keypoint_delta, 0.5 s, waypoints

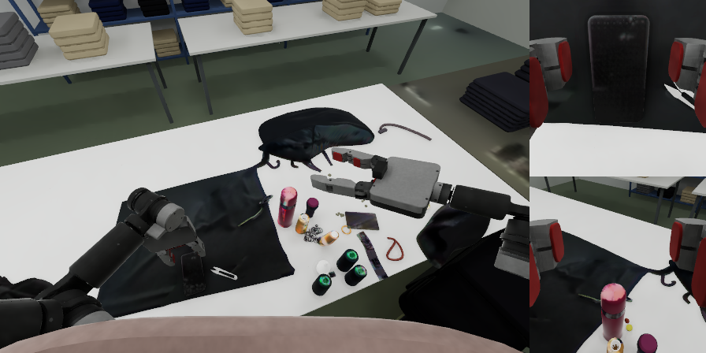R 178 512 434, -75 35 57, 60 -1 80, 106. L -298 888 298, 0 100 1, 96 0 27, 98. Base. Camera 965, 0 79 61, 100 0 0

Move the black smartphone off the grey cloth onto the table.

R499514499501500499501502499 L499513500495501499504500501 B500500500
